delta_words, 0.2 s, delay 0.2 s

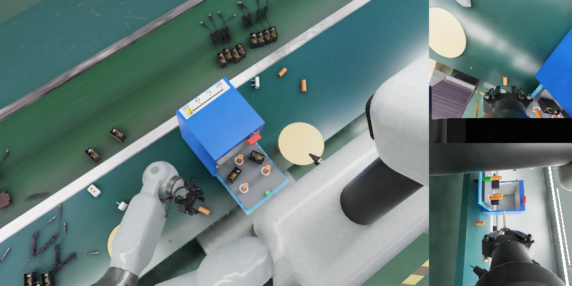R 331 1098 284, -76 7 65, -4 -100 5, 4. L -33 1173 125, 31 94 -15, 44 0 90, 35. Camera 1242, 1 96 28, 100 -1 0

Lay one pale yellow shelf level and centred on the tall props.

R left 57 up 17 near 32 tipaway 1 ccw 8 tipleft 1 close 4 L right 0 tipaway 0 open 1
